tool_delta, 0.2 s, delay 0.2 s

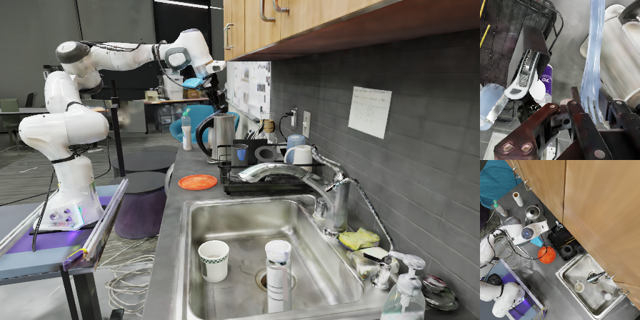R -85 153 1245, 32 92 22, -54 -2 84, 26. Camera 556, 0 30 95, 100 1 0

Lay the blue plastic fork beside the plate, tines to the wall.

R614510566510538540474
